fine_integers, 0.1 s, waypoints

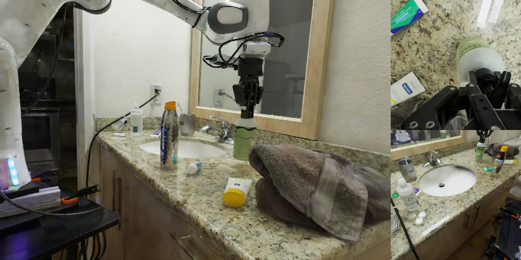R 487 493 163, 0 0 -100, 15 99 0, 27. Camera 813 -222 220, -58 80 -14, 80 59 4
48689,49295,16314,-2281,-31297,-15,2736

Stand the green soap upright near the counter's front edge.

49165,47635,16868,-2176,-31347,8,0
